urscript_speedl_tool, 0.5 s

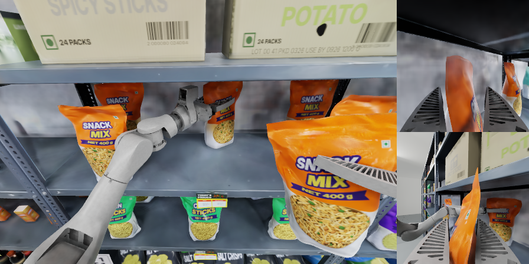R 236 188 243, -83 -7 55, 55 0 83, 61. L 90 208 644, 69 -8 72, 72 -1 -69, 99. Base. Camera 420, -1 50 87, 100 2 0

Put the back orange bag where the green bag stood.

speedl(in_tool([0.000, 0.000, 0.000, 0.00, 0.00, 0.00]), a=5) # right
rq_move(136) # right
speedl(in_tool([-0.002, 0.007, 0.010, 0.01, -0.02, 0.02]), a=5) # left
rq_move(107) # left
set_base([0.000, 0.000, 0.000])
